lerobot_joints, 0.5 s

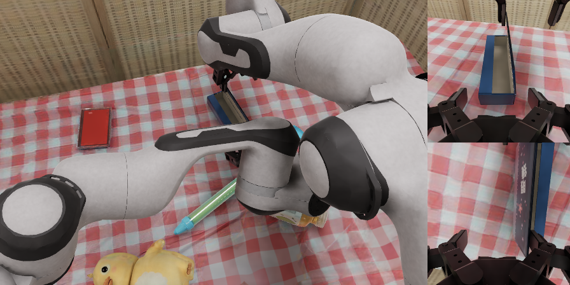R joints 6 49 0 -76 0 125 127, 741 -176 75, 0 0 -100, -24 97 0, 85. L joints 13 87 -72 -106 145 87 -160, 597 -154 32, 81 20 -55, 24 -97 0, 85. Camera 117 31 867, 50 -11 -86, -22 -98 0
{"right_j1.pos": 5.8, "right_j2.pos": 49.2, "right_j3.pos": -0.2, "right_j4.pos": -75.9, "right_j5.pos": 0.1, "right_j6.pos": 125.2, "right_j7.pos": 126.5, "right_grip.pos": 100, "left_j1.pos": 12.8, "left_j2.pos": 86.7, "left_j3.pos": -71.5, "left_j4.pos": -105.5, "left_j5.pos": 144.7, "left_j6.pos": 87.5, "left_j7.pos": -159.6, "left_grip.pos": 100}

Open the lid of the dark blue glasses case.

{"right_j1.pos": 3.9, "right_j2.pos": 50.2, "right_j3.pos": 0.0, "right_j4.pos": -74.6, "right_j5.pos": 0.0, "right_j6.pos": 124.7, "right_j7.pos": 124.9, "right_grip.pos": 100, "left_j1.pos": 17.6, "left_j2.pos": 80.4, "left_j3.pos": -73.3, "left_j4.pos": -118.1, "left_j5.pos": 144.8, "left_j6.pos": 89.3, "left_j7.pos": -151.8, "left_grip.pos": 100}
